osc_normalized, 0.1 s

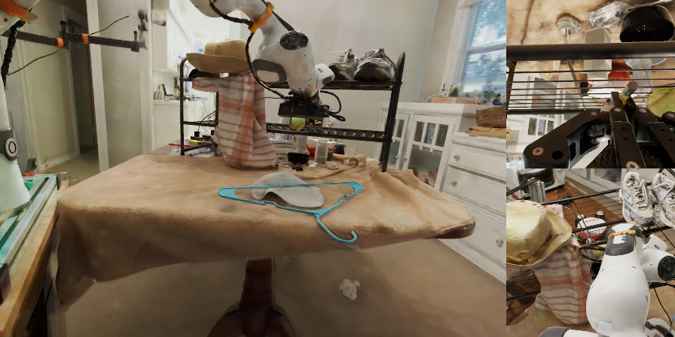R 859 142 183, 63 46 -62, -58 81 1, 7. Camera 225 -654 241, 44 86 -24, 89 -44 6

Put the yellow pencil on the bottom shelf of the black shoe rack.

[0.012, 0.011, -0.026, 0.000, 0.000, 0.000, 1.00]
